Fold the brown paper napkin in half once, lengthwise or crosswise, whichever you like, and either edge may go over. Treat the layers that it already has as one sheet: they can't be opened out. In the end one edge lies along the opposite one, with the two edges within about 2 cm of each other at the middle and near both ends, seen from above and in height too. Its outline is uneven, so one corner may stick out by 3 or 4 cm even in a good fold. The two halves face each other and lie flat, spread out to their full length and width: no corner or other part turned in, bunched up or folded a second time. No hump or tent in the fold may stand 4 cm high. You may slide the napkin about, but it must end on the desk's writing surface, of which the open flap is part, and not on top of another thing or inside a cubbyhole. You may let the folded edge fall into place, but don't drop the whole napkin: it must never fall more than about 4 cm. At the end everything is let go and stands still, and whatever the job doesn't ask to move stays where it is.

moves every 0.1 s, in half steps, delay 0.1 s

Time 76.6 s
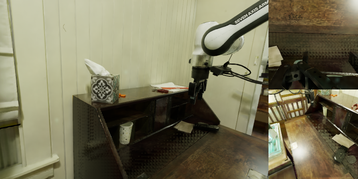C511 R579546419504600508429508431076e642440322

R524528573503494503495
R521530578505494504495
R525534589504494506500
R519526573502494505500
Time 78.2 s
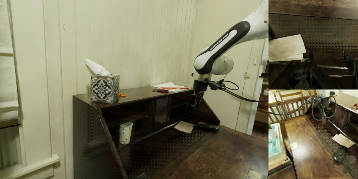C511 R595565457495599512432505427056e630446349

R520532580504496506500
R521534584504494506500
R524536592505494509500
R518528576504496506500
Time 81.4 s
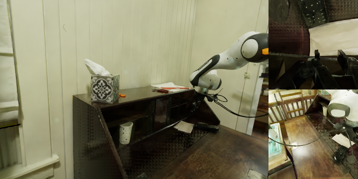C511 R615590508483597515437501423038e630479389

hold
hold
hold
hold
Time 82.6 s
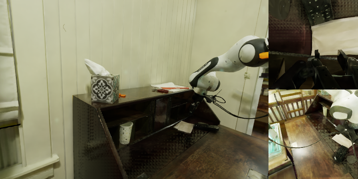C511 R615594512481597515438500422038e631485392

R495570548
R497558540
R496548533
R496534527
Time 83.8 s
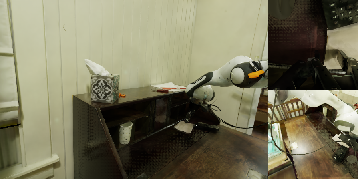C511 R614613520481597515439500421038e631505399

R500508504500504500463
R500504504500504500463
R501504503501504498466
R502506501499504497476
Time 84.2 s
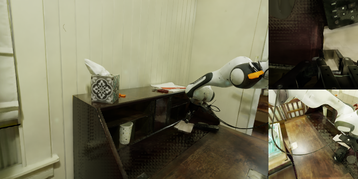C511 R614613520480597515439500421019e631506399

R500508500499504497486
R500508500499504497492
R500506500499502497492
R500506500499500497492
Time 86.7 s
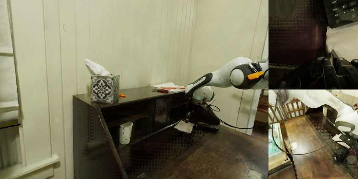C511 R613612521481597516438500422009e631505399

R472364445514494509492
R466358425517492506492
R461378403522492501492
R460400387524494496492
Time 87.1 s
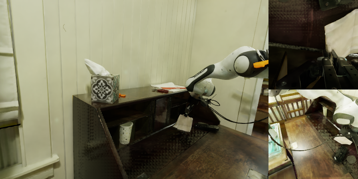C511 R609598520479595522438505421009e631492395

R468426388520496494492
R471448381523498489492
R474462380526498486492
R487470395522500486492
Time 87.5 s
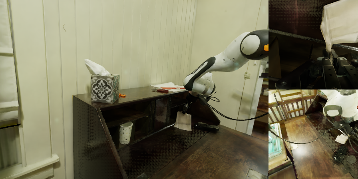C511 R601591510482593533440516421009e626477387

R487482395524502482492
R488488397527504479492
R495488412524504482492
R490500412524504480492
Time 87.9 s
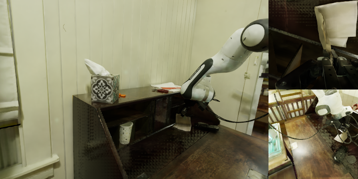C511 R595592499490589545443531424009e618471380

R491508414527506479492
R501502432524506482492
R499516440524506482492
R504522453523506484492
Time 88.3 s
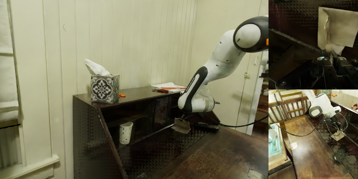C511 R589596488499584554446545429009e605472373

R514520465523508484492
R515520472522508486492
R516514479521508488492
R518510484518508490492
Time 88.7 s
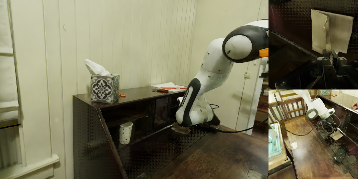C511 R586603482505579561450555433009e592478368

R523502489515508491492
R526500492511508496492
R526494496508508497492
R523492497505506498492
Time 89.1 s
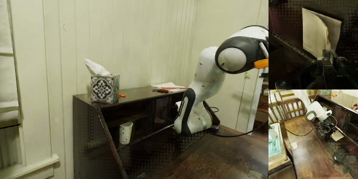C511 R586607480509575565452561436009e585484365

R522488499504506500492
R520488500504506500492
R518490499504506500492
R518488499504506500492
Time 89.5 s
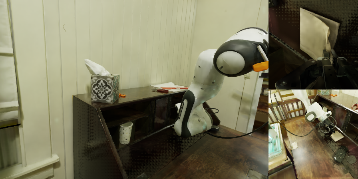C511 R586609480510575565453561436009e583486365

R520486500504506500492
R521484498504506502492
R521484498504508502492
R521484498504508502492
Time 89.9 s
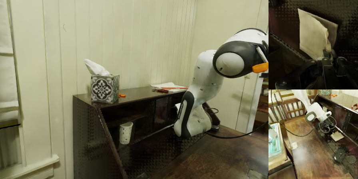C511 R586609480510575565453562437009e583487364

R519486498504506502492
R512488497
R509490495
R505492494
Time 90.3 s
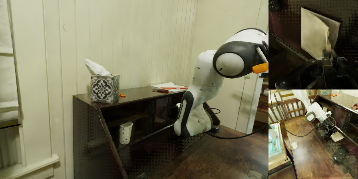C511 R588608480512574566450562439009e583487364

R503494495
R498494495
R497494497
R497494497
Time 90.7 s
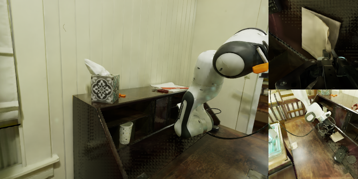C511 R588608480512574567451563440009e582487364

R499496497
hold
hold
hold
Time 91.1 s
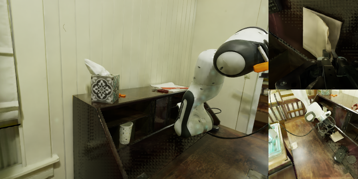C511 R588607480512574567450563440009e583486363

hold
hold
hold
R499502502498500499527
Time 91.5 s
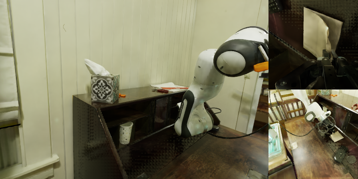C511 R588607479512574567451563440009e583486363

R497502501500500500527
R499502502500500500525
R499502502500500500515
R497502501500500500506
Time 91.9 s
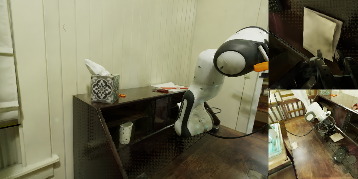C511 R588607479512574567451563440033e583486363

hold
hold
hold
hold
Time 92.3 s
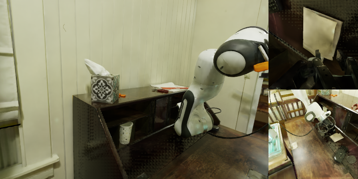C511 R588607479512574567451563439036e583486363

hold
hold
hold
R495486491492498503500
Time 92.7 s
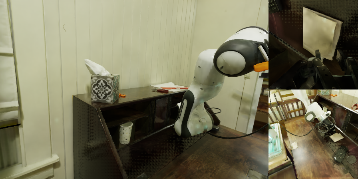C511 R588607479512574566451563439036e583485363

R490468480487496505500
R489432462475492511531
R492400446466488517531
R506374434458486520540
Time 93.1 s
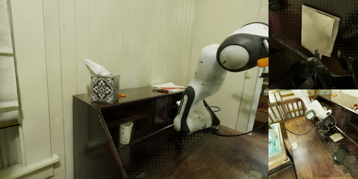C511 R586604478510578562451558435044e587480362

R518358427454486523539
R520388439467488520530
R513428449481492513520
R508472459490494507511
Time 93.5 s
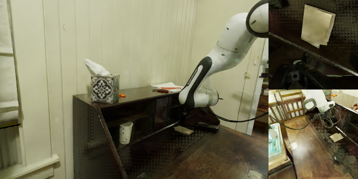C511 R587586473499588547449540424082e603461359

R505504469496496500500
R507516479
R509514489
R512506499
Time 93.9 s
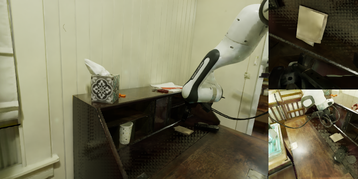C511 R587585468496590543450536421088e609456356

R509500504
R504496506
R500496504
R497498501
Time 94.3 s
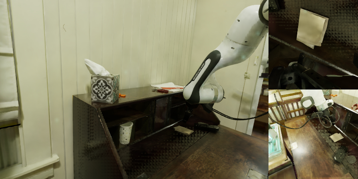C511 R589585468497590543451536421088e609456357

hold
hold
hold
hold
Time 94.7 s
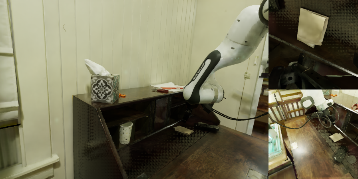C511 R588585468497590544450537421088e609456357

hold
hold
hold
hold
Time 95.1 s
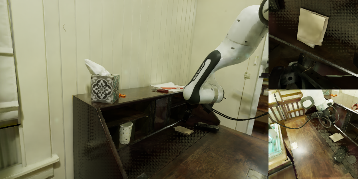C511 R588585468497590544450537421088e609456357

hold
hold
hold
hold
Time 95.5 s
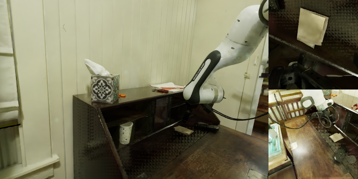C511 R588585468497590544450537421088e609456357

hold
hold
hold
hold
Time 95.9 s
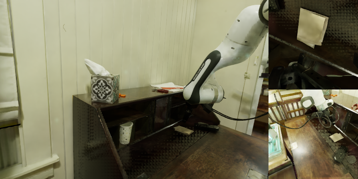C511 R588585468497590544450537421088e609456357

done
